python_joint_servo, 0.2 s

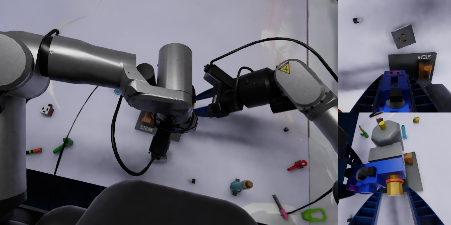R joints -71 -56 60 -77 53 -65 36, 416 -32 128, -10 75 -65, 96 -10 -26, 45. L joints -113 42 -93 -99 -72 -71 19, 335 16 126, -1 0 -100, 11 99 0, 44. Camera 127 -17 776, 36 8 -93, 22 -98 0
right.servo_j([-1.245, -0.970, 1.052, -1.342, 0.927, -1.135, 0.624])
right.gripper.move(0.045)
left.servo_j([-1.973, 0.741, -1.618, -1.736, -1.262, -1.239, 0.328])
left.gripper.move(0.044)

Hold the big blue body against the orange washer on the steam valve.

right.gripper.move(0.046)
left.gripper.move(0.000)
